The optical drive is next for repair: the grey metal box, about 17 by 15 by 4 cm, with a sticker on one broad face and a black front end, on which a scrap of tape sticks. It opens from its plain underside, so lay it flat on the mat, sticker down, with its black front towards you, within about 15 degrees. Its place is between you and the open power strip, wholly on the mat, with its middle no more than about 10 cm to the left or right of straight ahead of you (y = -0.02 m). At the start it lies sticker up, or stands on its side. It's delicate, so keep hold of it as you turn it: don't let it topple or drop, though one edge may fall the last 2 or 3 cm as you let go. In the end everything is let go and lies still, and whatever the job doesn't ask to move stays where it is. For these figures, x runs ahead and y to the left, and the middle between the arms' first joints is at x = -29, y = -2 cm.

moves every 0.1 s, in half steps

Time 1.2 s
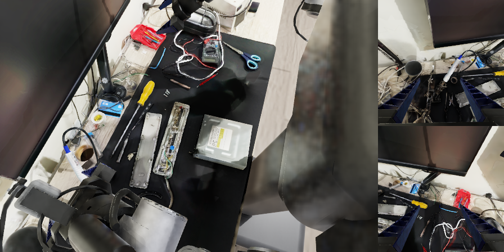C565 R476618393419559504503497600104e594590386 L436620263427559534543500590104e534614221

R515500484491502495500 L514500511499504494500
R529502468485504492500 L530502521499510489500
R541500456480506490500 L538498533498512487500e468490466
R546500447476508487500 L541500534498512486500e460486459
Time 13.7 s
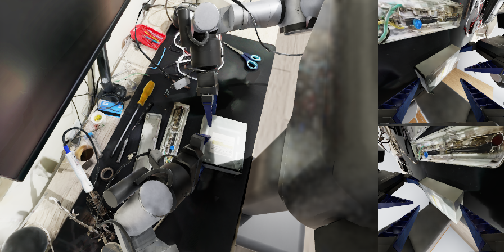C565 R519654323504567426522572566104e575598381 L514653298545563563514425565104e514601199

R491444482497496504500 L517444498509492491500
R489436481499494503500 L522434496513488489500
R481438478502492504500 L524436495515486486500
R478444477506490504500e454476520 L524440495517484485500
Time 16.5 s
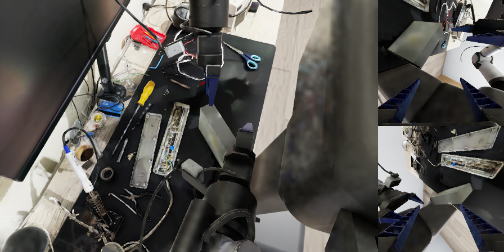C565 R514622323495574433502567574104e570580396 L533619291531549581498415552104e539590177

R508502489512516492500 L451506444495504504500
R508502489512516492500 L451506444495502504500
R508500489512516492500 L451504444495502504500e500474482
R508502489512516492500 L453504443495502503500e500480487
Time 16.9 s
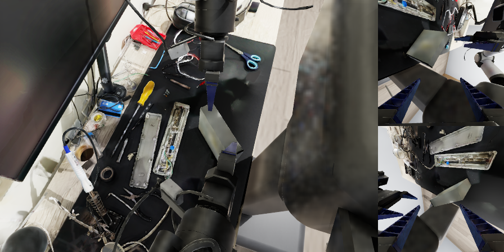C565 R515622321492581441517559579104e570578396 L524619280533552579502416554104e537583173

R506502488510516493494 L451504444497502504500
R506502488510516493494 L451504444497502504500
R506502490512516492500 L451506444495500503500
R506502488512516492500 L453504443495502504500
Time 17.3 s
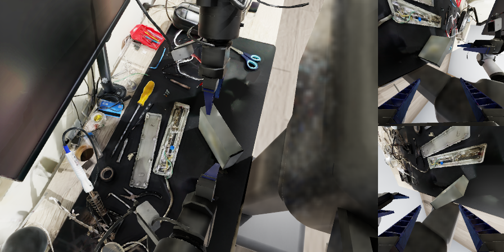C565 R516623319490585449530552580099e567578396 L515619270533554578505417555104e535580171

R503504488512516492500 L453504443
R501504488512516492500 L451504444497502504500
R499504489512516492500 L451502444495502504500
R499504489512514492500 L451502444495502504500
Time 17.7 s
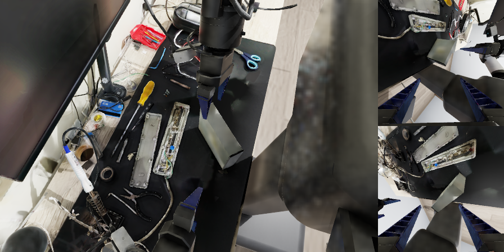C565 R516624317490591459547541579099e559578394 L504619257533556576510418557104e532576169

R499504489512514492500 L452502446497502504500
R501504488512516492494 L452500446497502504500
R503504488512516492494 L452500446497502504500
R503504488510514493500e460480495 L457502452497502504500e475492503
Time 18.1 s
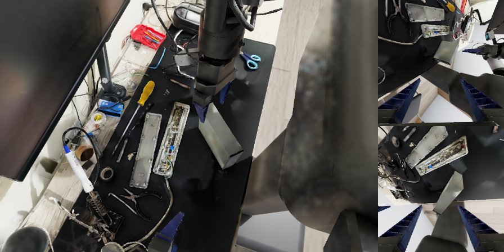C565 R516625315491594468559530575093e551579391 L495620246534558574514419557104e528574169

R503502492507508497500e473472504 L471502467
R510506493510514493500 L488500488
R515508486514524489500 L496500497
R523508482518524487495e440482473
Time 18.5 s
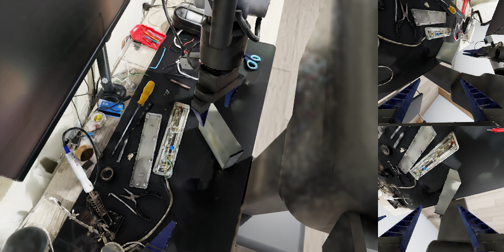C565 R518627313494597479572519567092e543576388 L492620243533559574514420558104e526573169

R523508484516522488495e442472477 Le495482494
R516504492510510493500 Le495480494
R513506494510510493500 L504504498
R512506492512516492500e463476482
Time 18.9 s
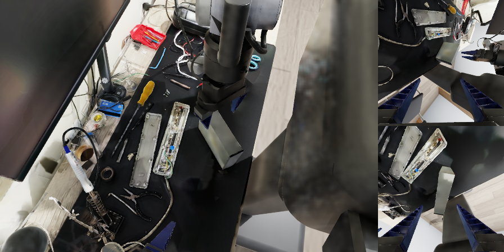C565 R521628311499599488581508558088e535573384 L492620243533559574514420558104e525571169

R509506491510514493500e465464488
R505504497507508497500
R506504495506508495500
R508506494507512492500e473474484
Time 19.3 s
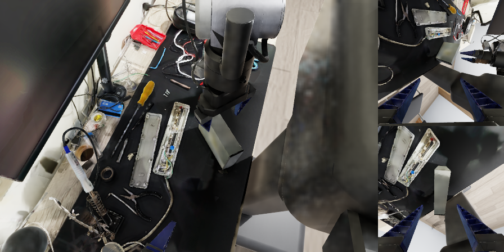C565 R523629310502600494586501551088e529569381 L492620243533559574514420558104e525571168

R507508492509514491500e467464483
R505506496511512495500 Le494488496
R503502496504506498500 Le494488496
hold
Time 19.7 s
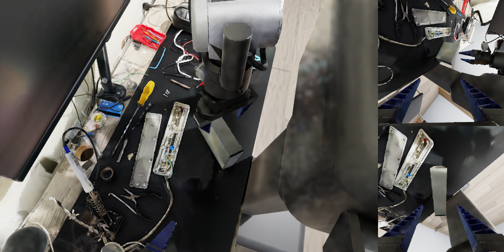C565 R523630310505600498589496545088e525565378 L492620243533559574514420558104e525569168

hold
R503500496
hold
hold
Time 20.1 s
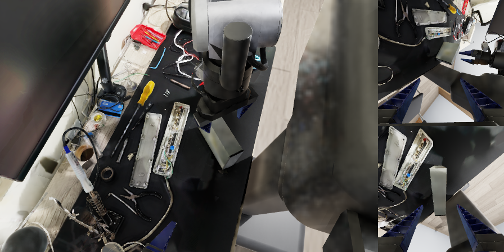C565 R524630310505600498589496545088e525565378 L492620243533559574514420558104e525569168

hold
hold
R499522503501500502490
R497542504503500505490
R503552505503500505489
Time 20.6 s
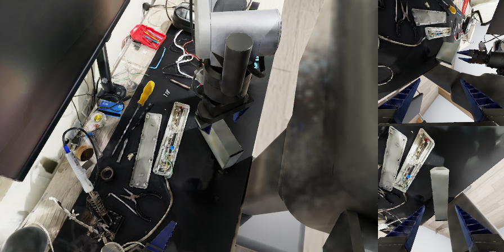C565 R523634310503600498590498545079e526567378 L492620243533559574514420558104e525569168

R503550505503500505493e504504503
R505530506e498492501
R501524506503500501490
R497528504501500502490
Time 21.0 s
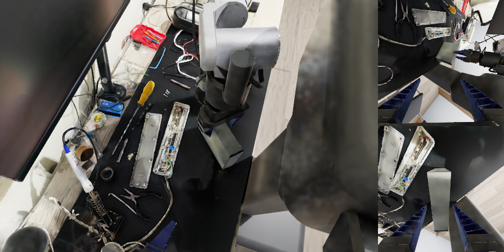C565 R523642310499600499589501545066e526568379 L492620243533559574514420558104e525569168

R501522502502500499495
R501508502502500499464
R499502503500500500464
R500502504500500500479
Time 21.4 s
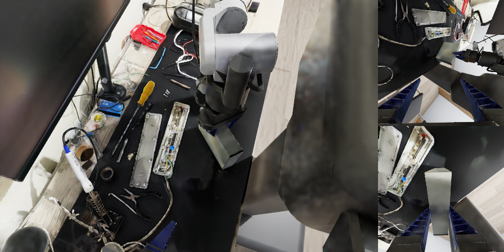C565 R523644310500600499589501545042e527569378 L492620243533559574514420558104e525569168

R499502503500502500487
R499500503502502499486
R499500503502500499486
R499478503
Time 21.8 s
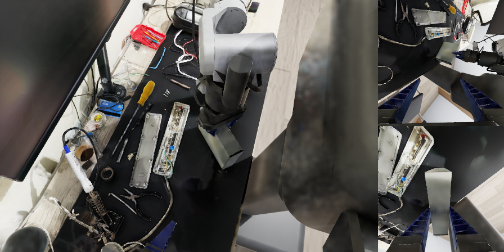C565 R523644311501600500590500545042e527569378 L492620243533559574514420558104e525569168

R501456502
R496466495
R496488495
hold
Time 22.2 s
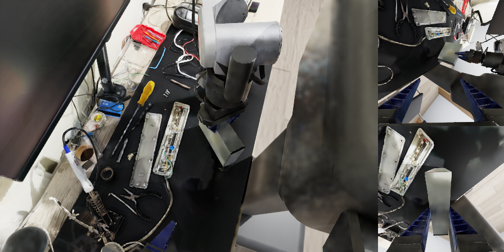C565 R523639311500600500590500544042e526567378 L492620243533559574514420558104e525569168

R499496498
R499496498
R501498497
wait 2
R495500489500492500490
R491498482499486498490
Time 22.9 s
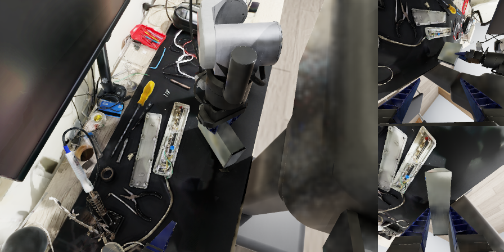C565 R523639310500600500588500547042e525567378 L492620243533559574514420558104e525569168

R487498473497476499490
R484498463496468502490
R488496466493468503490
R494494474488470503490e496488502
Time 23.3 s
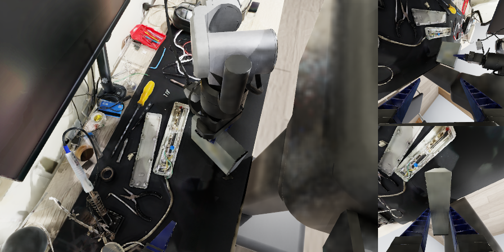C565 R520638302499600495574504567042e521566373 L492620243533559574514420558104e525569168

R495496480486470507490
R493496481485470510490
R496498482486470509490
R493500481485470510490
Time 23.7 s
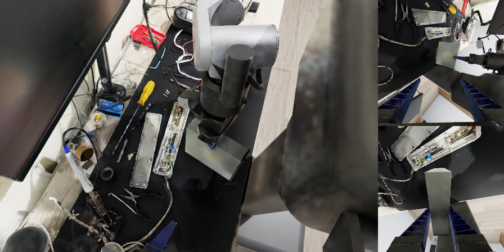C565 R519637298495599484555516582042e523565376 L492620243533559574514420558104e525569168

R490502485486472513490
R489504487487474515490
R490512489485474514490
R490518494484476512490
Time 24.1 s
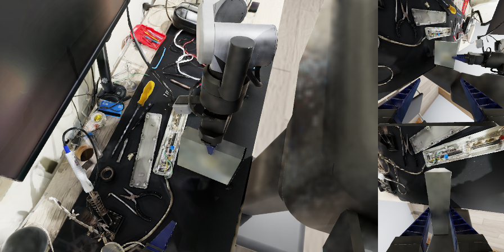C565 R516638296489595472535531589042e529566382 L492620243533559574514420558104e525569168

R502530514477488511490
R511538528468498511490e616524580
R523538538468500507490e629512575
R519530531466502508490
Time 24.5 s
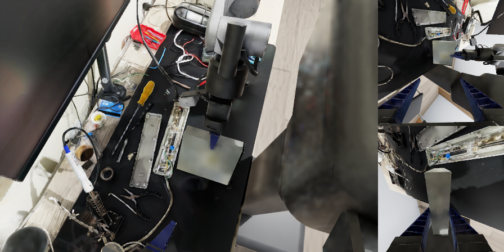C565 R518644300484587453527549582042e547568395 L492620243533559574514420558104e525569168

R511526532465504510490
R516526537467504509490
R515526535467504509507
R513524527476502505500
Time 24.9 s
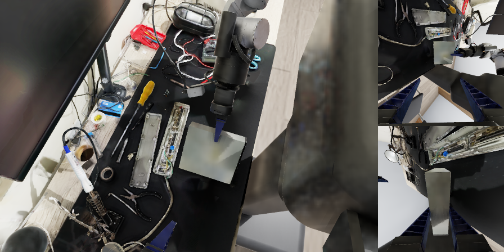C565 R521649306478569432522572566042e564563402 L492620243533559574514420558104e525569168

R502522528481504507500
R500530529483504506514e566544495
R500530529481506507500e581558488
R506542535473506509495e590576475
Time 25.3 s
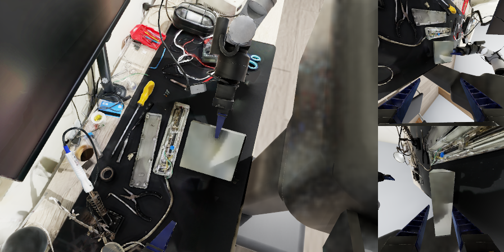C565 R522653311474558423517581556052e574569400 L492620243533559574514420558104e525569168

R508554536477504507493
R508562534484506503500e548570461
R508552525496506497510
R505536515505502496509
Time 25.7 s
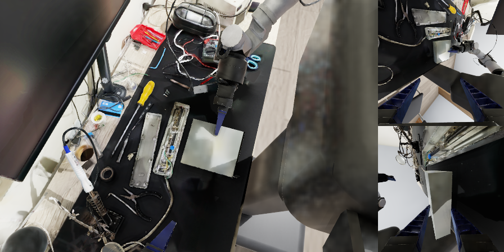C565 R523663316471551419516586548052e582580395 L492620243533559574514420558104e525569168

R507516514518500491517
R510502517530500488513
R511486514531498490519
R513484514529496491514
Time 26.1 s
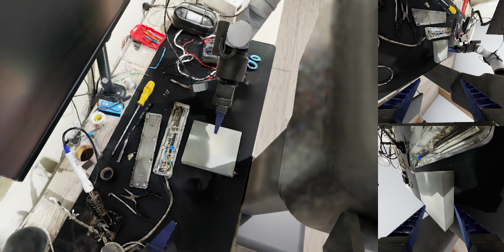C565 R524664320475569432524572565078e576568401 L492620243533559574514420558104e525569168

R517454527517496494523
R521424539506496499516
R523414549502500499514
R521408548500500500507
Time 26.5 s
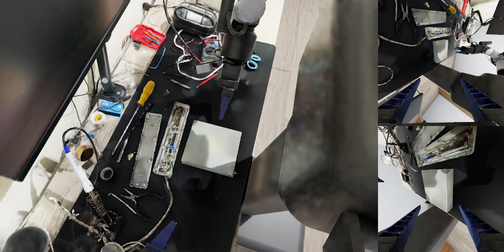C565 R527651328477573435524569568100e577553405 L492620243533559574514420558104e525569168

R514448529
R505488506
R505502497
R504502500
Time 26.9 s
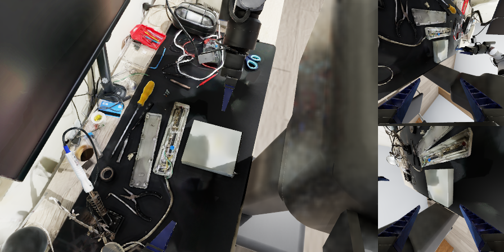C565 R528644331477573435524569569103e580546405 L492620243533559574514420558104e525569168

R504502500
R504504500
R504502500
hold
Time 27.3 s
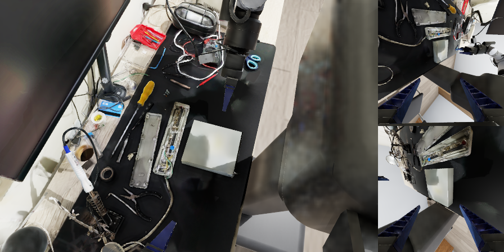C565 R528644331477573435524569569103e580546405 L492620243533559574514420558104e525569168

hold
hold
hold
hold
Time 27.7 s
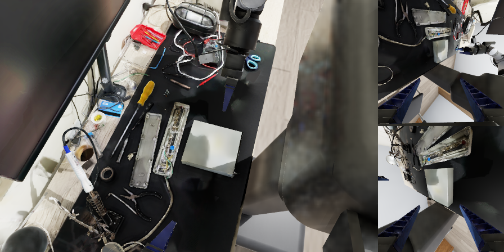C565 R528644331477573435524569569103e580546405 L492620243533559574514420558104e525569168

hold
hold
hold
hold
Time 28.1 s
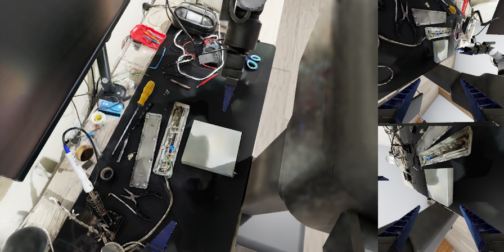C565 R529644331477573435524569569103e580546405 L492620243533559574514420558104e525569168

hold
hold
hold
hold
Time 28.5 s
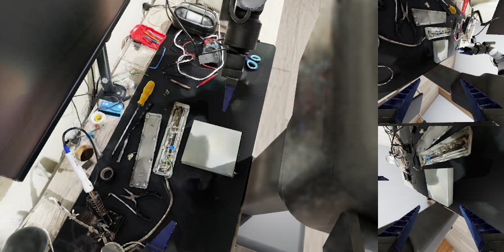C565 R529644331477573435524569569103e580546405 L492620243533559574514420558104e525569168

done
